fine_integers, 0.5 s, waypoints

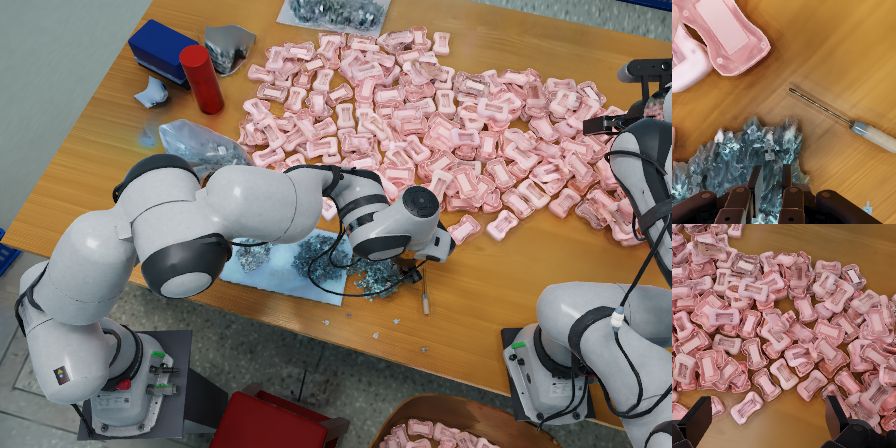R 348 -530 407, 47 1 -88, 1 -100 0, 90. L 203 -150 52, -1 0 -100, -89 -46 0, 20. Camera -227 12 1225, 43 -1 -90, -3 -100 0
34813,-53015,40741,-30437,-183,-7603,8960,20297,-14961,5165,26858,-16280,-117,1962

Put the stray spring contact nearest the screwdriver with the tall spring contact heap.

34813,-53016,40744,-30437,-182,-7604,8960,3442,-19600,4896,24103,-20174,12,2835
